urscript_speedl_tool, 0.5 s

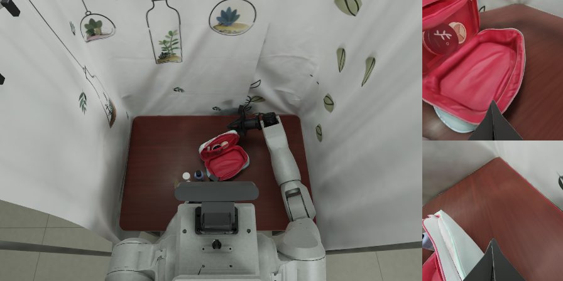R 86 1228 636, -91 40 6, 25 44 86, 0. L 29 1300 380, 52 43 73, 82 0 -58, 0. Camera 1346, 0 91 41, 100 1 0

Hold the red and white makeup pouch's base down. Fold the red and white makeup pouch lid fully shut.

speedl(in_tool([-0.064, -0.098, -0.061, -0.21, 0.04, -0.03]), a=5) # right
rq_move(255) # right
speedl(in_tool([0.000, 0.000, 0.001, 0.00, 0.00, 0.00]), a=5) # left
rq_move(255) # left
